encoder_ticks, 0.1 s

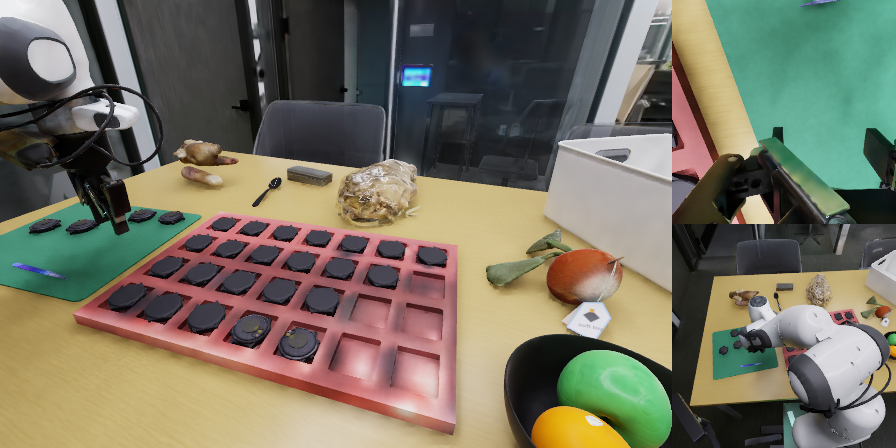R joints 8 4 22 -138 -3 144 37, 435 257 58, 2 4 -100, 10 99 4, 59. Camera 156 -345 330, 78 41 -47, 46 -89 -2
2137,2097,2298,481,2018,3683,2469,59

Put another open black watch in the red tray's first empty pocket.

2172,2151,2304,555,1967,3630,2567,60
